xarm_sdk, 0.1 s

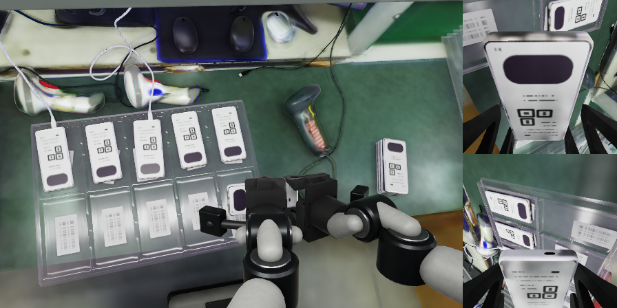R 454 -51 170, 47 27 -84, -87 0 -49, 62. L 453 1 176, 48 -27 -83, 87 0 50, 75. Camera 400 165 772, 23 -18 -96, -15 -98 15
right.set_servo_cartesian([454.2, -50.5, 170.5, -149.6, 13.6, -82.4])
right.set_gripper_position(585)
left.set_servo_cartesian([453.4, 0.9, 175.5, 149.2, 13.6, 82.0])
left.set_gripper_position(708)

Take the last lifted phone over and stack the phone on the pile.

right.set_servo_cartesian([455.4, -49.0, 171.9, -149.5, 13.4, -82.3])
right.set_gripper_position(200)
left.set_servo_cartesian([453.8, 3.8, 175.6, 149.2, 13.1, 82.1])
left.set_gripper_position(717)
